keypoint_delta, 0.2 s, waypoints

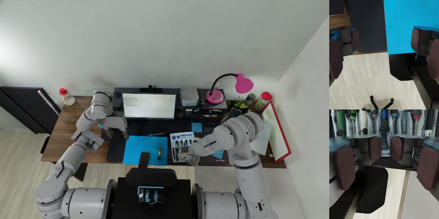R 175 1305 470, -1 99 17, 100 1 5, 22. L -295 1127 551, 0 100 0, 99 0 -16, 98. Camera 1334, 1 82 57, 100 -1 0

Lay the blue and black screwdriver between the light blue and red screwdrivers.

R501500499504500502495500502 L500500499495500502504500502
